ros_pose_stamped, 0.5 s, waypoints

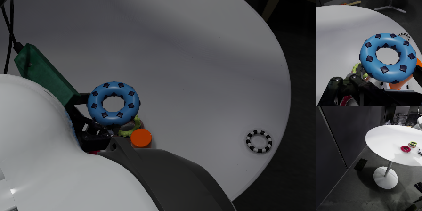R 514 -85 230, 28 -76 -58, -94 -35 0, 87. Camera 11 -14 950, 55 -19 -81, -33 -94 0
pose: {position: {x: 0.5142, y: -0.0845, z: 0.2299}, orientation: {x: 0.728, y: -0.509, z: 0.377, w: 0.260}}
gripper: {position: 0.0870}

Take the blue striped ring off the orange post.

pose: {position: {x: 0.6693, y: 0.0253, z: 0.1106}, orientation: {x: 0.732, y: -0.500, z: 0.381, w: 0.264}}
gripper: {position: 0.0741}
